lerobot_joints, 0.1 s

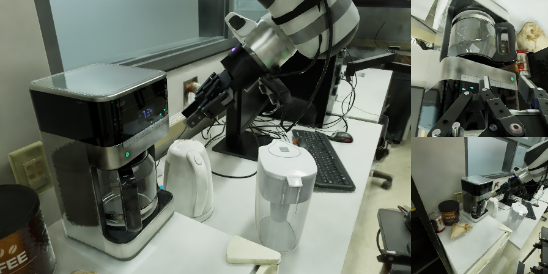R joints -38 -2 36 -132 75 158 -94, 631 2 425, 65 34 -68, -48 88 -1, 45. Camera 407 512 654, 31 -84 -44, -94 -35 0
{"j1.pos": -37.8, "j2.pos": -1.6, "j3.pos": 36.3, "j4.pos": -131.9, "j5.pos": 75.5, "j6.pos": 158.4, "j7.pos": -94.1, "grip.pos": 52}

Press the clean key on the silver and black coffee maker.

{"j1.pos": -38.0, "j2.pos": -12.4, "j3.pos": 34.1, "j4.pos": -138.9, "j5.pos": 77.3, "j6.pos": 152.6, "j7.pos": -92.2, "grip.pos": 98}
